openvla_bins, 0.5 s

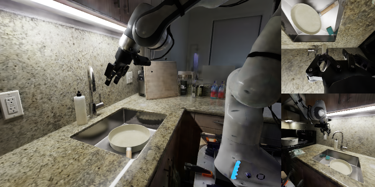R -135 -49 635, -47 80 36, -40 17 -90, 64. Camera 384, -1 -97 -23

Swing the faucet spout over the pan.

63 137 184 139 132 141 181
